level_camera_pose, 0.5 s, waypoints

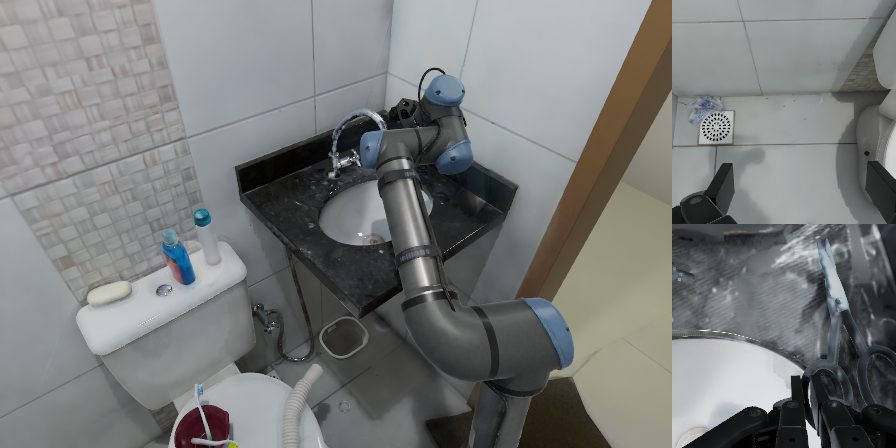R 181 669 947, -15 91 40, 89 -5 46, 8. L -580 771 186, -29 88 38, 80 0 60, 87. Camera 701, 0 68 74, 100 -1 0
R545667487485591540589495546008 L355693296471588538580500560087

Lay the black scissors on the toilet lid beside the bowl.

R545664487485590540589495546000 L355693296471588538580500560088
